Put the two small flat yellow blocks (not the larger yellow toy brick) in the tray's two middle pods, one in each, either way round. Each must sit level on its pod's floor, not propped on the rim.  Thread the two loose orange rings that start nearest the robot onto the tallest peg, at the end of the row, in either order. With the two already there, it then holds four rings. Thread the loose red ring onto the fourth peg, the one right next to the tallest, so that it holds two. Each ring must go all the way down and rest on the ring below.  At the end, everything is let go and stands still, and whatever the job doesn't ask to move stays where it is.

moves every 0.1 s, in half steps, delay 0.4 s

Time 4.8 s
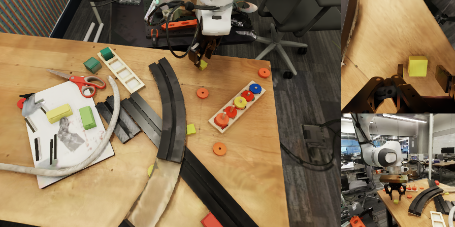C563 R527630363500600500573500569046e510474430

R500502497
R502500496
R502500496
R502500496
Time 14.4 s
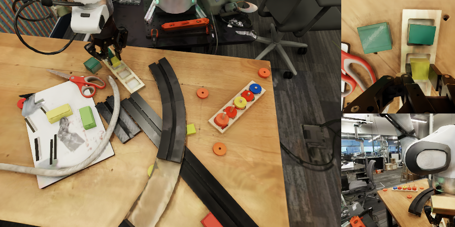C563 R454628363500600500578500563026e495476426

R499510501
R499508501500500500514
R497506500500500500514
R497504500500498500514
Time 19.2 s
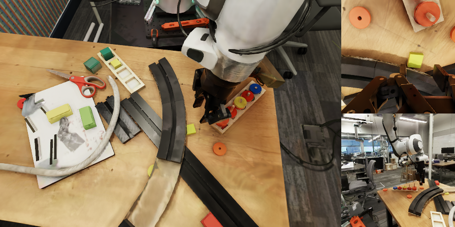C563 R519617306485599494529498404040e514485406

R490504495502510511500
R487500498501508510500
R487496501501506510500
R486496502501506510500
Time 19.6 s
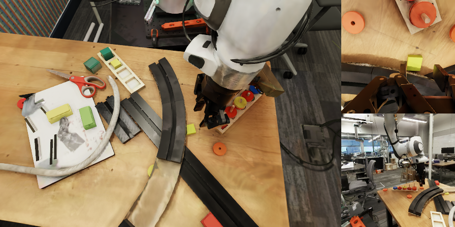C563 R520620305484599495524499403040e514486404

R489494502501506510500
R491496502502504509500
R496498501503504506500
hold
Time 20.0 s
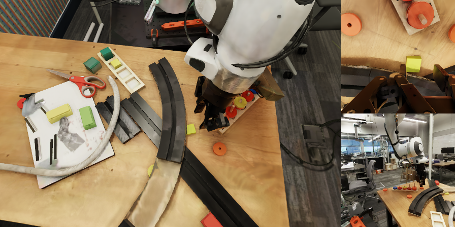C563 R520620305484599495523499403040e515487403

hold
hold
hold
hold
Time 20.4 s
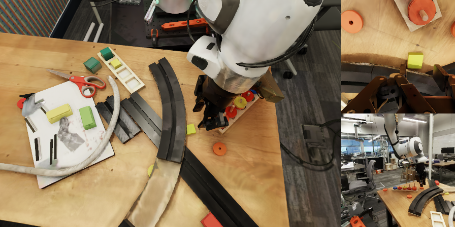C563 R519619305480598496521501402040e516487403

hold
hold
R500512497
R500526494
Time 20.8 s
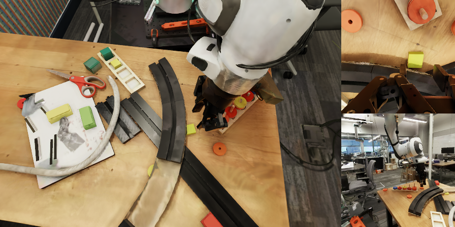C563 R518620305479598497520501402040e516488402

R497538494
R495546491
R493546490
R492544488
R495530488
R495526488
R496522490494500497500
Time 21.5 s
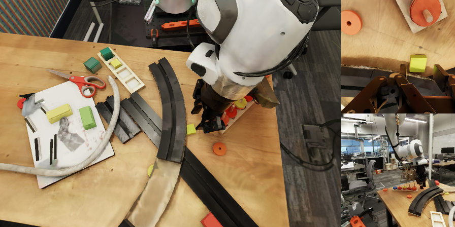C563 R518625305479598498520503402040e517490400

R496520490494500497500
R495520491
R495520491
R496516493
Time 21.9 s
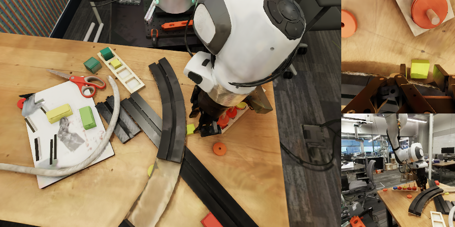C563 R517629305479598498520503402040e517492397

R496514493
R496514490
R496510490
R498508491
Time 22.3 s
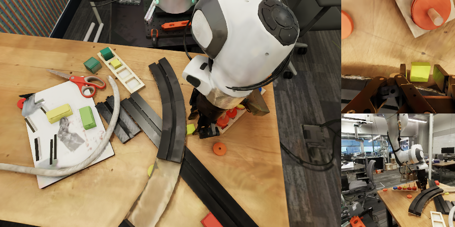C563 R516632305479598498520502402040e518493396

R498506491
R499504493
R499504493
R499504493
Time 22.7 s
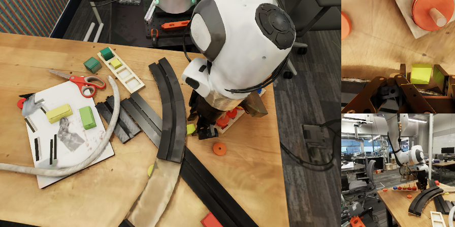C563 R516633305479598498520502402040e518494395

R497504494
hold
hold
R503500503
